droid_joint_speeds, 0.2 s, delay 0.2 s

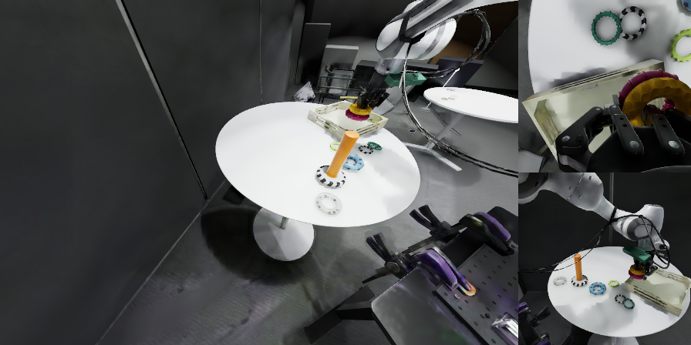R joints -7 46 -13 -81 13 126 -11, 700 -216 117, 1 0 -100, 22 98 1, 31. Camera 278 509 437, 63 -29 -72, -42 -91 1

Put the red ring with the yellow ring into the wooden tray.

[-0.05, 0.23, 0.01, 0.34, 0.01, -0.10, 0.05, 1.00]
